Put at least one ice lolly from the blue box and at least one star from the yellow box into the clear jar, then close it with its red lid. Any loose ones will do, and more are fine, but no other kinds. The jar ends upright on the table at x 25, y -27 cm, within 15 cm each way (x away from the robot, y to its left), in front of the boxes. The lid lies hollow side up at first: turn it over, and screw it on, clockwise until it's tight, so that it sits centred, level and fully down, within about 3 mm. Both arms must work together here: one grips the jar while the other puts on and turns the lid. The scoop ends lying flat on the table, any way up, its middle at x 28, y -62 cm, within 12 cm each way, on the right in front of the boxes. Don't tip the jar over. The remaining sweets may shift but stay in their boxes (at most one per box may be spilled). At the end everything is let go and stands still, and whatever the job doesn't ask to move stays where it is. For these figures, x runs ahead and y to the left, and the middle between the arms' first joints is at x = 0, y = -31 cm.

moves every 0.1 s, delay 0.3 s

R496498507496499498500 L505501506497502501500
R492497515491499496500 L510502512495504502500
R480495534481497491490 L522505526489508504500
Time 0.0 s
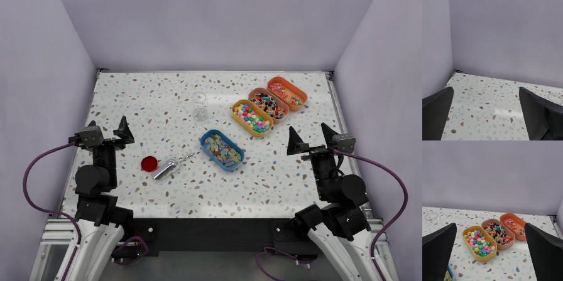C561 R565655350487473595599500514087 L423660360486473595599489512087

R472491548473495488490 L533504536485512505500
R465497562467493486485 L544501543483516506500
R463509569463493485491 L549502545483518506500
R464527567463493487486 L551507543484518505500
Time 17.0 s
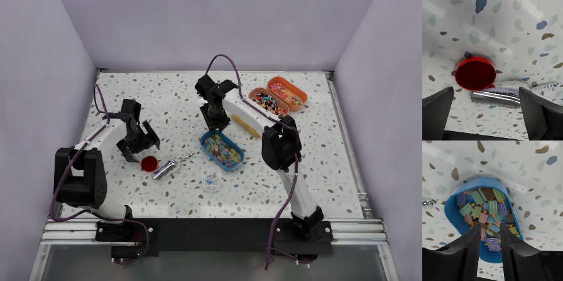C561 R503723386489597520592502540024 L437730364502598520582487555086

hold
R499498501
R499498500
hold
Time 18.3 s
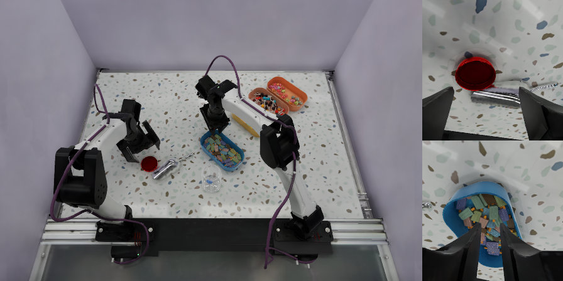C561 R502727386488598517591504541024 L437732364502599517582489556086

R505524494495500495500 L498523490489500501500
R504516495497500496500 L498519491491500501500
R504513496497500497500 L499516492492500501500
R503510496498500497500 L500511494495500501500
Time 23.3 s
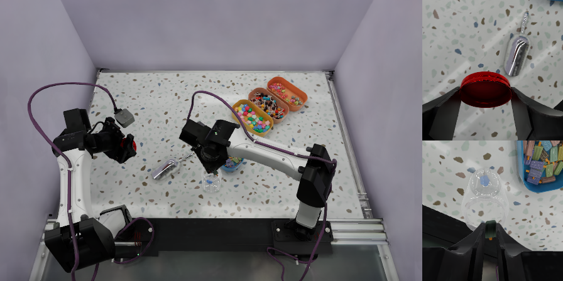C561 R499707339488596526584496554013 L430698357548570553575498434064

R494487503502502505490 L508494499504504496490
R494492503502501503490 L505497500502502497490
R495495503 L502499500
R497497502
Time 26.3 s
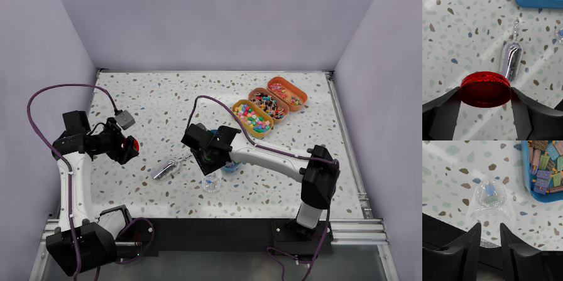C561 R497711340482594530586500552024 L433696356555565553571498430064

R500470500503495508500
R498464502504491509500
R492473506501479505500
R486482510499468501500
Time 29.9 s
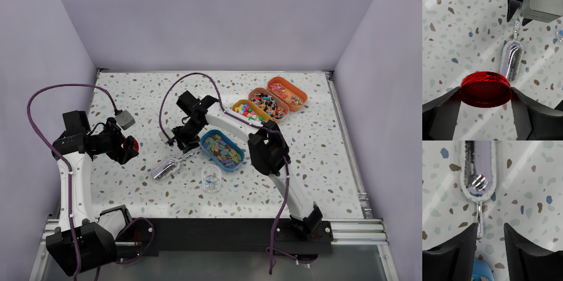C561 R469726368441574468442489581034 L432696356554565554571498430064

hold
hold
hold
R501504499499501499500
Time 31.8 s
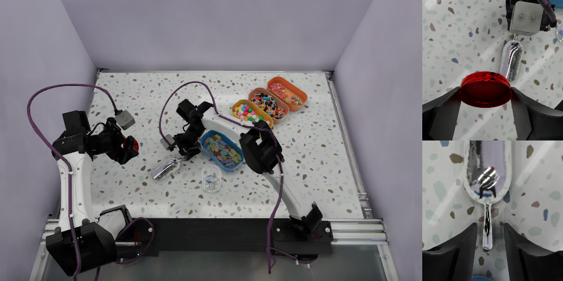C561 R471739366447576462441500581034 L432696356554565554571498430064

R502502498498502498466
R502502499499502499466
R502501499499501499478
R502503499500500499494
R502504499500500499495
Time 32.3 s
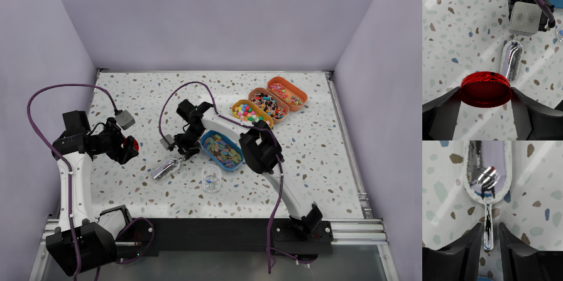C561 R471739365447576462442501582015 L432696356554565554571498430064

R503505500
R503505500
R503505500
R503505499
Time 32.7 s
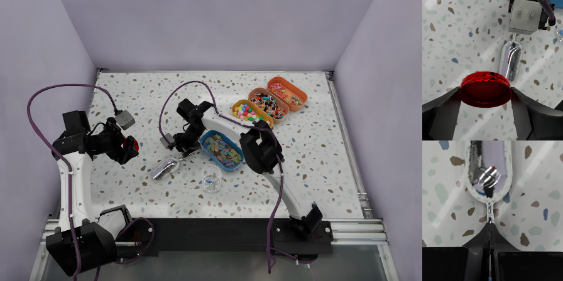C561 R471739366447575461443502582000 L432696356554565554571498430064

R503504499
R503504499
R503504500
R503504500
R503504500
R503504499
R503504499
R503504499
R503504500
R503504499
R503504499
R503504499
R503504499500500498528
R503504499500500498528
R503504500500500498524
R498498502
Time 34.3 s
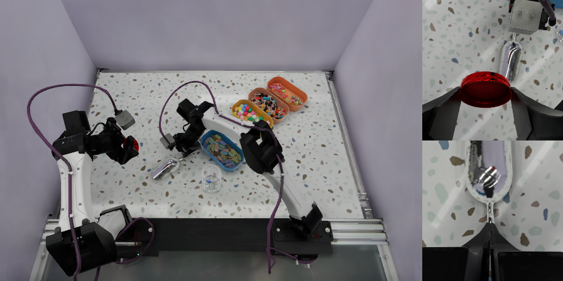C561 R471739366446575462443501582004 L432696356554565554571498430064

R497496502
R497496502
R497496502
R498498502
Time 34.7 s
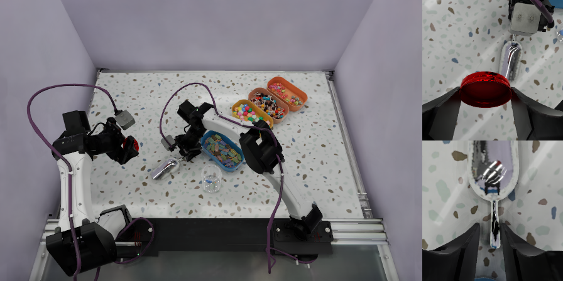C561 R472741365448576461443503582028 L432696356554565554571498430064

R498501502
R498501501
R498501501
R498501501
R498501501
R498501501500500501472
R498501501500500501472
R499501500500500500483
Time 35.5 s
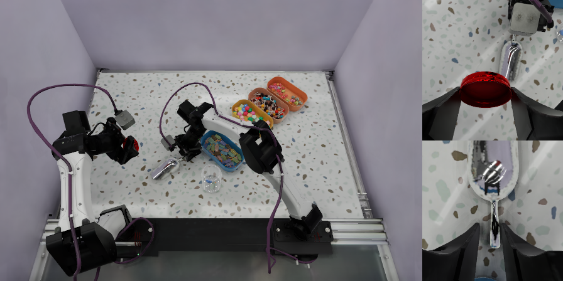C561 R472741365449576461443504582028 L432696356554565554571498430064

R499501500500500500490
R499501500500500500490
R499501500500500500490
hold
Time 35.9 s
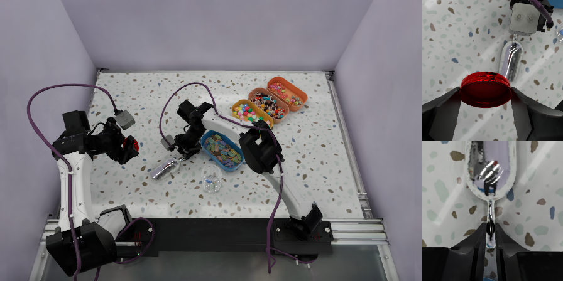C561 R472741365448576461443503582011 L432696356554565554571498430064

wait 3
R499494501501500501490
R498487501502500502490
R497469503505500505490
R495452505507500508490
R502432505508505510490
R508413505509509513490
R520397503507516514490
R527391504506521515490
R539402506503528514490
R547416505500532513490
R557437504498538511490
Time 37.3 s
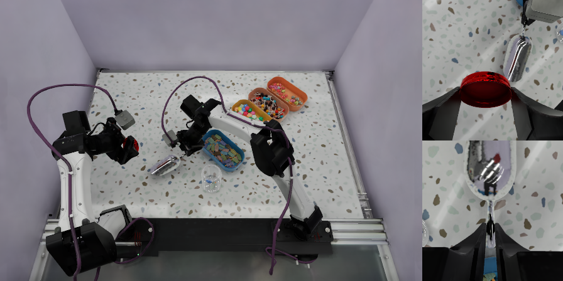C561 R476722364441575470452496587011 L432696356554565554571498430064

R563450506499542511490
R570461509500547511490 L501500501
R572466512502550511490 L501500502
R573470514504552511490 L507498510503501497490
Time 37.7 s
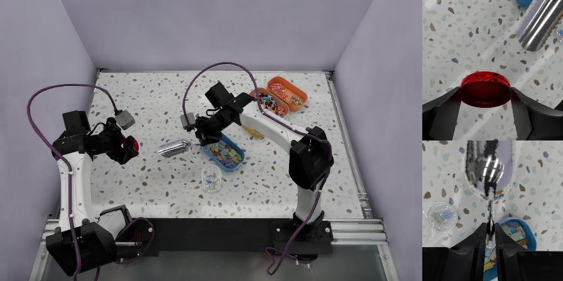C561 R494705363430571490484498599011 L432696356554565554571498430064

R573474514505553511490 L511496518505502495490
R576485510504553509490 L523492530509506490490
R578494506503553507490 L534490539512509486490
R580504501502553505490 L545487541514513481490
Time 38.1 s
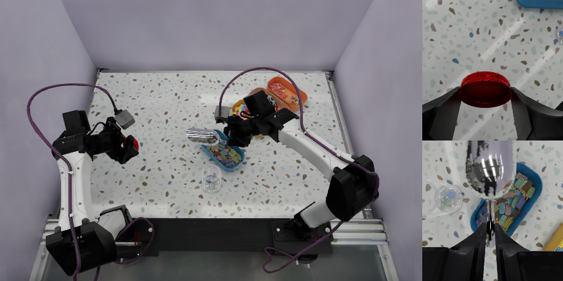C561 R518702362431569523532500595011 L433696358554564555572499430064

R582511497501553504490 L552485540515515478490
R583514495501553503490 L557481533515518477490
R585516494501553502490 L561478528515520476490
R583520493500550500490 L565476516515523476490
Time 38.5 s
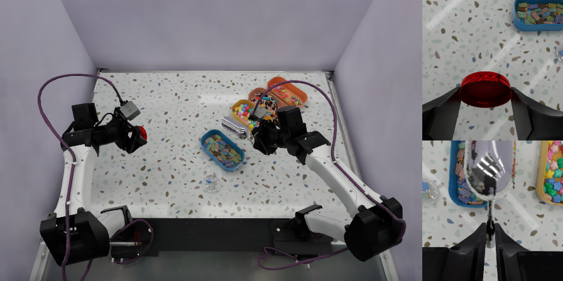C561 R542706360451570552575503566011 L442694369566551555565498424064

R581526491498546500490 L566476507514526476490
R570535491495534499490 L566476494512529477490
R560541493494523499490 L564477485511531479490
R539544498497511499490 L559480474510531481490
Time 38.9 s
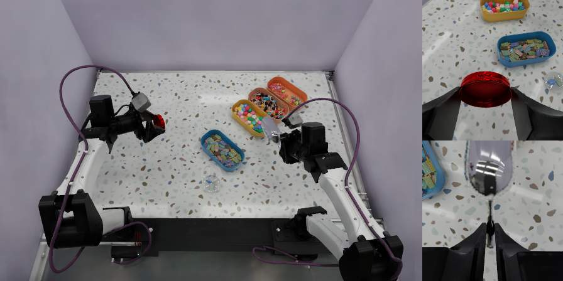C561 R567714357482572567598505521011 L460691377584529545549495413064

R523544504501502498490 L554484466509532484490
R509536510506497498490 L540487467508526488490
R504526516511495498490 L529490471506521491490
R505514521513496498490 L515493480504513494490
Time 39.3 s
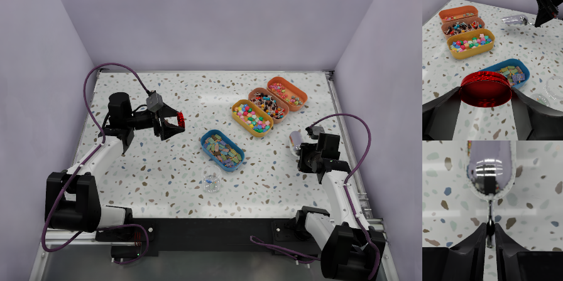C561 R583731350498583556600506495011 L479687373597509521521495402064

R506507521514497498490 L508497486502508497490
R505504516511498498490 L504501490500504499490
R504502511509498498490 L503504492
R500500500500500500490 L500500500500500500490
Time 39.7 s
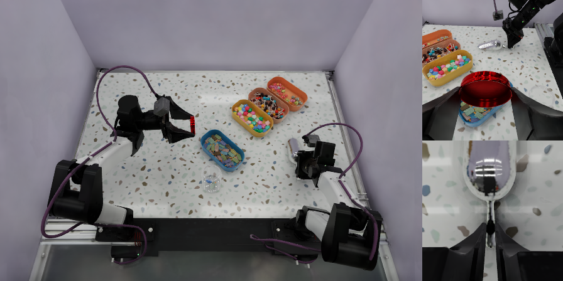C561 R583741352496581558600506498011 L485683368600501505505500400064

R500500500
R498500497
R499500496
R500500496
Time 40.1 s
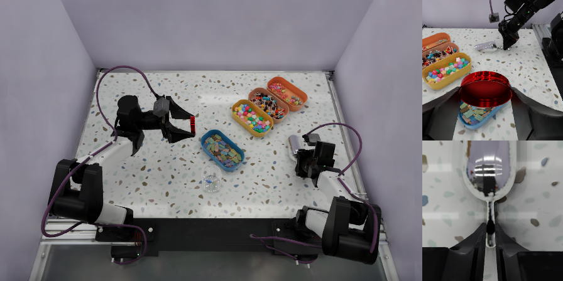C561 R584741354496580560600506499011 L485683367600501504504501400064

R500500496
R500500496499500500525
R500500496499500500525
R500500496499500500522
R502501497
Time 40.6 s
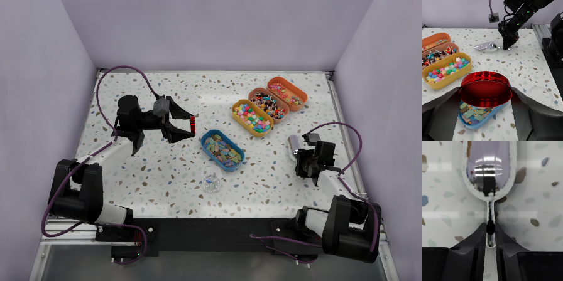C561 R583741354496580560600506499012 L485683367600501504504501400064

R502501498
R502501498
R501501498
R502495500503500498500
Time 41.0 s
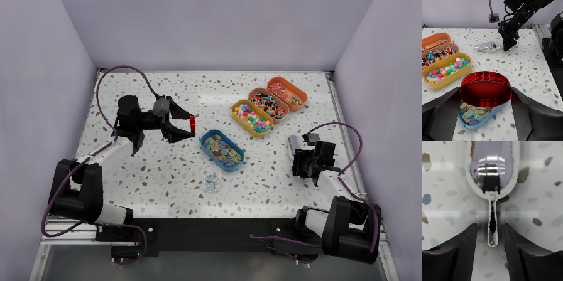C561 R583741354495580560600507499034 L485683367600501504504501400064

R502489503506500498500
R502472510514500496500
R502457520522498495500
R494447530527490494500
R485445537529482493500
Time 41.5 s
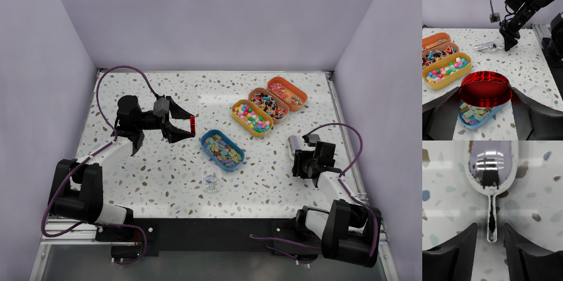C561 R583739353496580560600506499034 L485683367600501504504501400064

R468450545528468491508
R453446554530456490508
R442440560535449489511
R437433561539445488506
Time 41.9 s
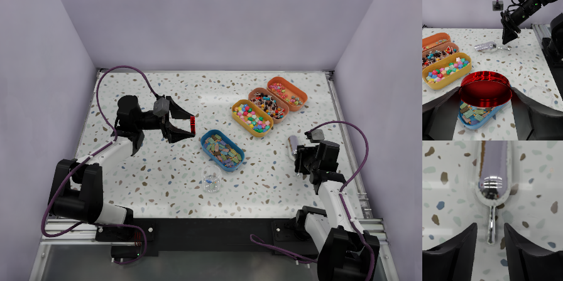C561 R581729357494567574600500509037 L485683367600501504504501400064

R432431554544444488510
R429427549547444489506
R427427540550445490510
R425427532551446491506
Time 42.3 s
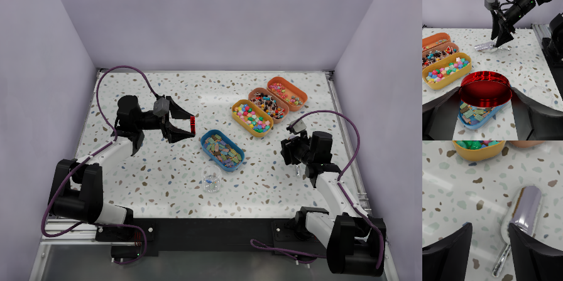C561 R566721370462554575585487552049 L485683367600501504504501400064

R425428522554447492509
R424428514555448494506
R426430505557449496509
R428432497558450498506
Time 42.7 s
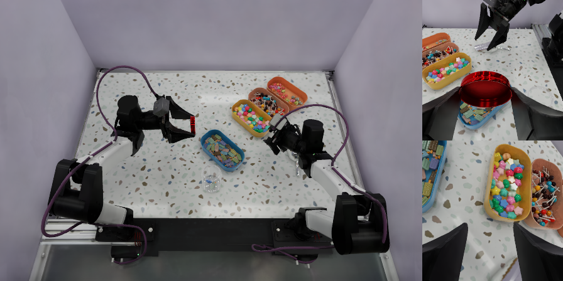C561 R547710379431535563550460577060 L485683367600501504504501400064

R431436487559451501509
R434439479559452503506
R438444470560454506509
R443448464560455508506
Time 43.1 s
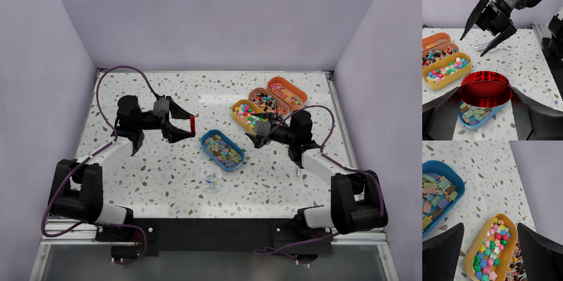C561 R527699380408518536514429569070 L485683367600501504504501400064

R446457463554460510507
R448463464548465510500
R456471473537475509500
R465478481528483507500
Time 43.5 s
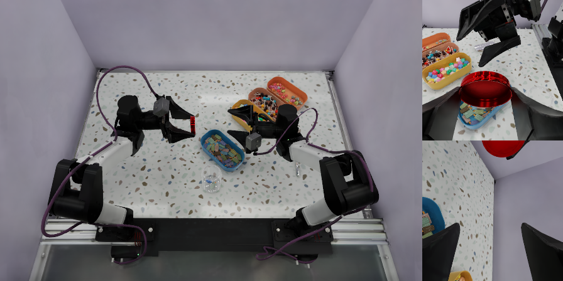C561 R509690374400505501495406534080 L485683367600501504504501400064

R481482490519490506500
R491486495514494505500
R497488497510496504500
R498488497509496504500
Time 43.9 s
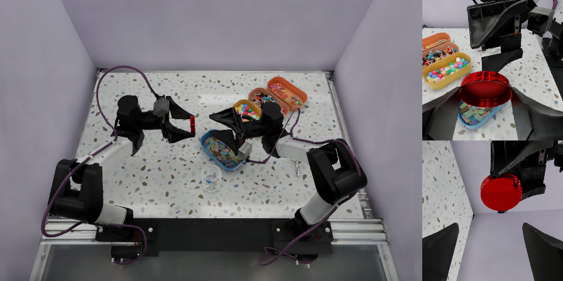C561 R496686368402502482496401510082 L485683367600501504504501400064

R498488497508496504500
R498489497508496503500
R498490497506497503500
R498492498505498502500
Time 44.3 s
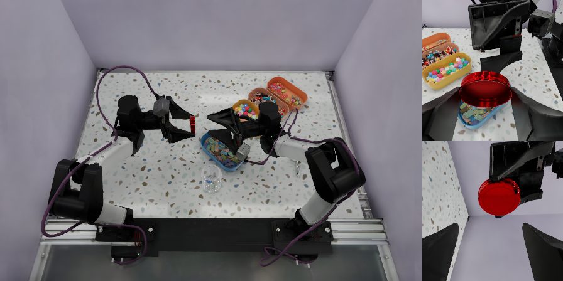C561 R496685368402502481497400507082 L485683367600501504504501400064

R499496498
hold
hold
hold
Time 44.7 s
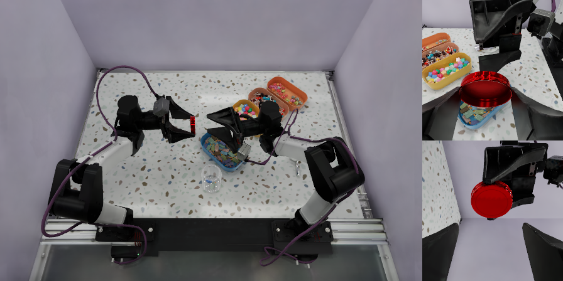C561 R496683367402500479499400501082 L485683367600501504504501400064

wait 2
R497501499
R494501498
R486501496
R480501496499501499500
R477501500498503499500
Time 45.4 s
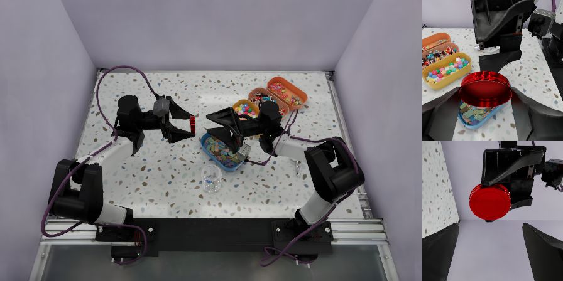C561 R495683366403500477500400500082 L485683367600501504504501400064

R477503504498504498500
R483505507498505498500
R488505508498505498500
R495505508498505499500
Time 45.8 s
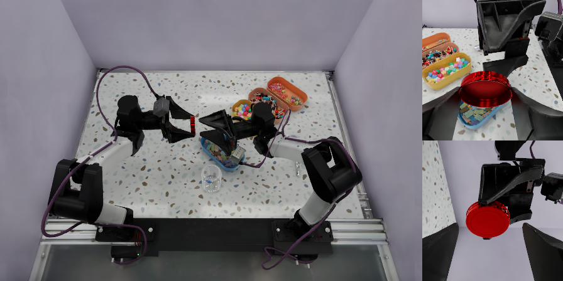C561 R488682363403500474500400499082 L485683367600501504504501400064

R498504508498504499500
R500503507498504499500
R500502506499503499500
R500501505499503500500
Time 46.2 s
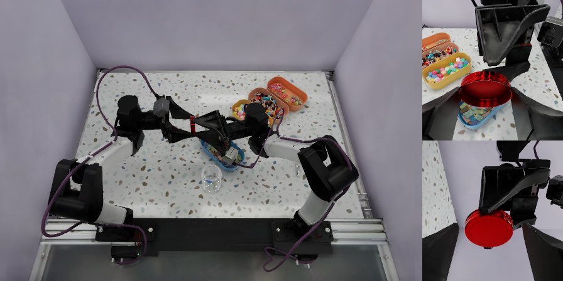C561 R485683364403501475499400500082 L485683367600501504504501400064

R500500505499503500500
R501501504
R501500503
hold
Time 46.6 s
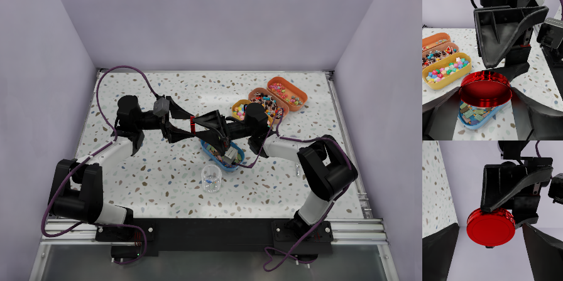C561 R485683364403501477499400500082 L485683367600501504504501400064

hold
hold
hold
hold
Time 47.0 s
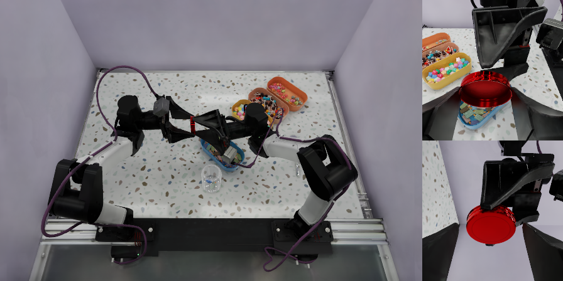C561 R485683365402501478499400500082 L485683367600501504504501400064

hold
hold
R499501500
R498501501
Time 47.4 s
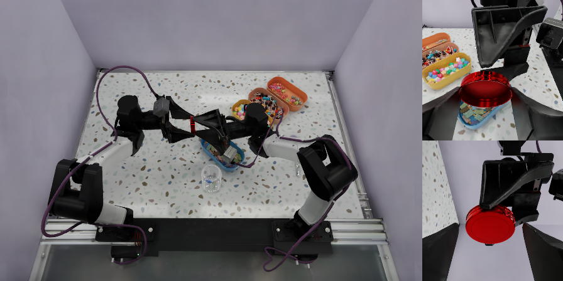C561 R485683365402501478499400500082 L485683367600501504504501400064

R498501502
R498501502
R499499502500500500460
R499498501500500500460
R499498501500500500460
R499499501500500499460
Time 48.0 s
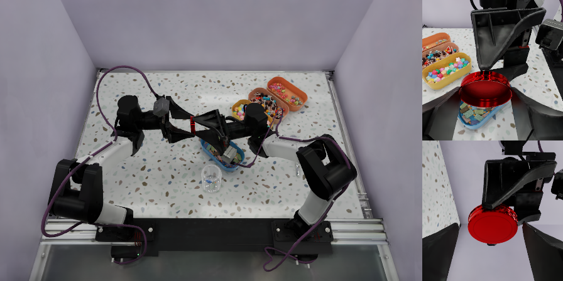C561 R485684365402501478498400501071 L485683367600501504504501400064

R499499501500500499460
R499499501500500499460
L500499500501500500524
L501499499501500500524
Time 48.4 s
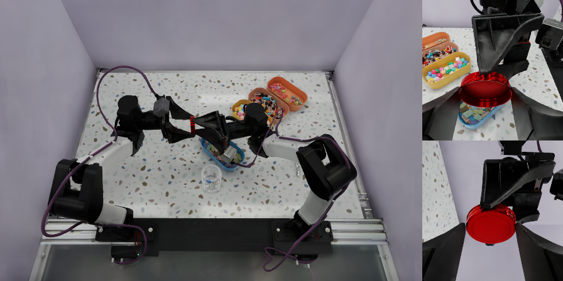C561 R485683365402501478499400501064 L485683367600501504504500400064

L501499499501501500523
hold
R501497499
R501497499
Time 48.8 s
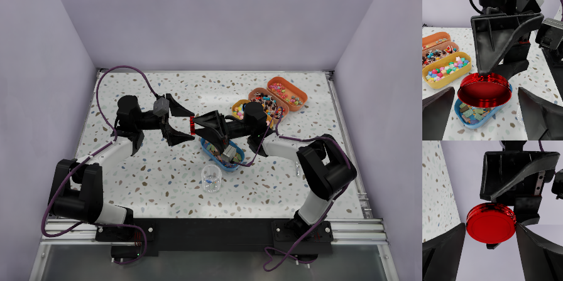C561 R484684366402502478497400502064 L485683368600501505505500400086

R501496499
R502496499 L495499499
R503497499 L489499499
R506497499501500501490 L479505498
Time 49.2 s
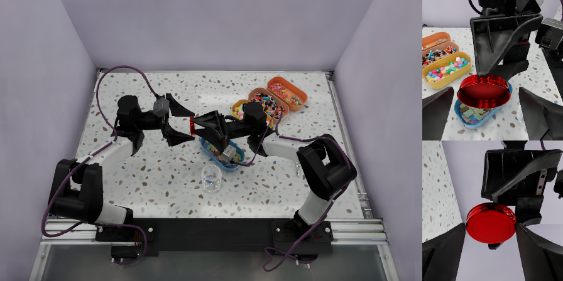C561 R484684366402502478497400503064 L485683367600501504504500400086

R509498498499500500490 L471511496500500500500
R512501491493503494490 L476528490499500501500
R515505485487506488490 L486542483500500501500
R516513475479509477490 L498554476501501502500
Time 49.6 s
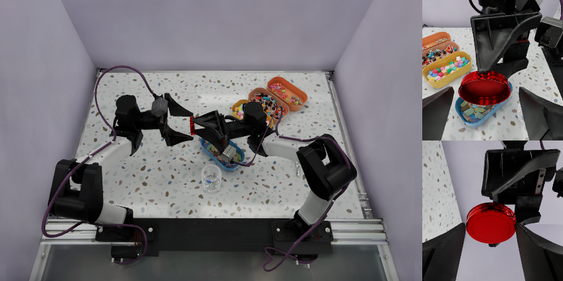C561 R484684366402502478497400502064 L481684368600501505505500400086

R516523469474512468490 L504562473502500502500
R515537467471513458490 L506564470503499503500
R515542466472512452490 L506563468504498504500
R519548467475511447490 L503556465507497505500
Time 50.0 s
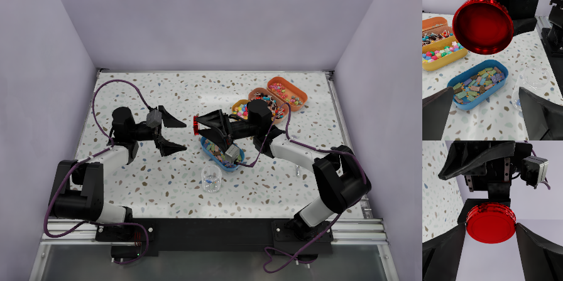C561 R489680361402512485486402512064 L478699361600503506506495400086

R524552464478509443490 L500551463508496506500
R528552463483505441490 L500545463508498505500
R531553464486503439490 L501540465508500505500
R534552465490499438490 L509529480509505502500
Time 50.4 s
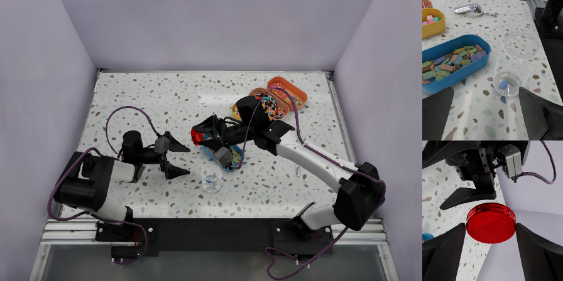C561 R489681352412546489453418531064 L480720347599509505506492401086

R537546464494496439490 L515519492510510499500
R537539468497493443490 L517509505511510497500
R537535471500492447490 L517501512511510495500
R531532481500494457490 L512494511510507495500
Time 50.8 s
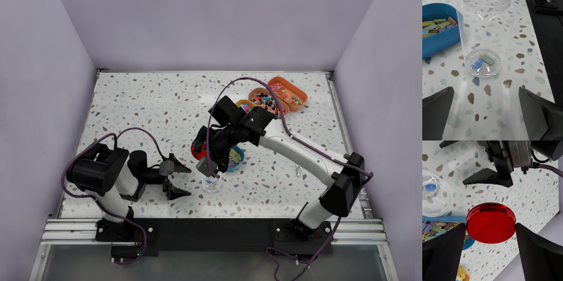C561 R490689343446583484419454535064 L481733335599514500501490401086

R524530488500496467490 L507493505507505496500
R518524495499499478490 L503493500504504497500
R512519498498500486490 L502494499503504497500
R509512499498501492490 L502495498503504497500
